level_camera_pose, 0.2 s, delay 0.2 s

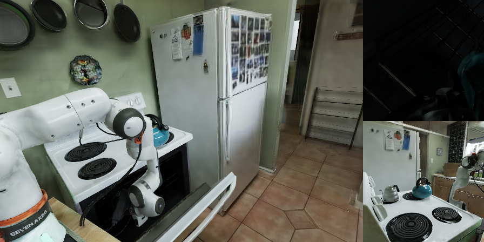R -429 771 758, -82 40 42, 20 -48 85, 9. Camera 837, -3 36 93, 100 8 0
R393693439418540542520452585009

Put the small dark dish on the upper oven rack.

R382701450417535543522449583000
